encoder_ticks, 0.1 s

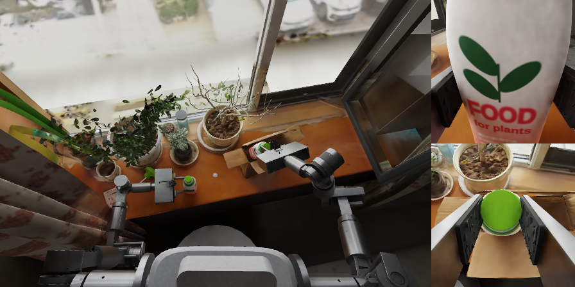R joints 150 -80 -109 -117 36 124 22, 496 -191 361, 62 25 -75, 38 -93 0, 30. L joints -92 -94 87 -79 -81 85 99, 413 133 89, 11 -99 -10, -99 -11 0, 57. Camera 71 20 1309, 42 0 -91, 1 -100 1
3757,1143,805,719,2463,3453,2298,30,999,981,3043,1149,1125,3012,3171,57

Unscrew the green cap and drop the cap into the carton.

3731,1132,811,735,2432,3440,2265,0,999,981,3044,1149,1125,3011,3171,18
